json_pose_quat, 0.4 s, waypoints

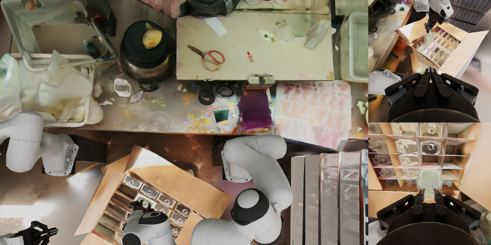R -265 -8 118, 28 0 -96, 42 90 12, 26. L -360 335 301, 13 -50 -85, -97 -26 0, 1. Camera -89 -187 1456, 17 1 -99, 4 -100 0
{"right": {"position": [-0.265, -0.008, 0.118], "rotation": [0.135, 0.224, 0.965, 0.033], "gripper": 0.026}, "left": {"position": [-0.360, 0.335, 0.301], "rotation": [0.165, 0.763, -0.587, 0.215], "gripper": 0.001}}

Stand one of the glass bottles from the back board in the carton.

{"right": {"position": [-0.268, 0.011, 0.101], "rotation": [0.122, 0.220, 0.968, 0.026], "gripper": 0.000}, "left": {"gripper": 0.000}}
